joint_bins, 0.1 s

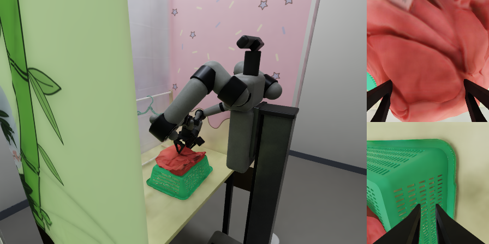R joints -25 42 -39 -77 82 60 -11, 394 -151 83, -1 64 -77, 2 -77 -64, 17. L joints -33 44 -68 -127 -66 -16 -85, 310 21 179, 17 6 -98, -6 100 5, 82. Camera -285 817 703, 56 -75 -34, -80 -60 0

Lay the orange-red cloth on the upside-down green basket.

128 128 128 128 128 128 128 51 128 128 128 128 128 128 128 192
